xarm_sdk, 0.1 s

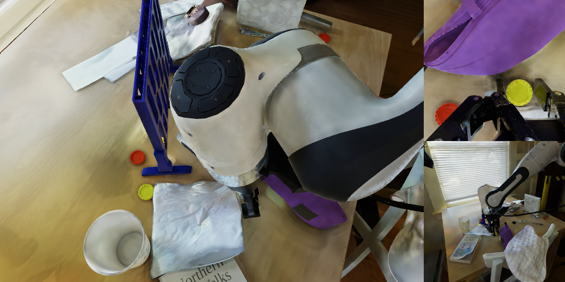R 597 322 13, -23 -5 -97, -20 98 0, 42. Camera 657 484 531, 4 -45 -89, -100 -9 0
arm.set_servo_cartesian([597.1, 321.7, 12.6, -180.0, -13.4, -168.7])
arm.set_gripper_position(404)

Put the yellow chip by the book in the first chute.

arm.set_servo_cartesian([602.5, 324.4, 9.7, -179.8, -11.9, -168.8])
arm.set_gripper_position(403)
